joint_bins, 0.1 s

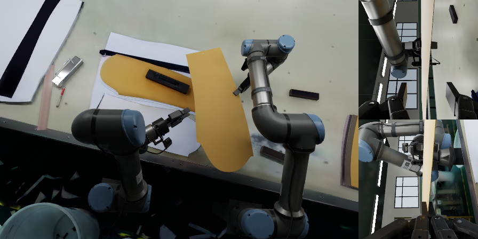R joints -82 -149 -39 -173 138 -91, 558 -185 232, -77 64 0, -1 0 -100, 2. L joints -82 -122 -146 88 32 89, 428 27 233, 64 -77 0, -1 0 -100, 51. Camera 84 10 1261, 28 5 -96, 16 -99 0

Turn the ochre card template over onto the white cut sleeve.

128 128 128 128 128 128 0 123 127 132 125 133 128 130
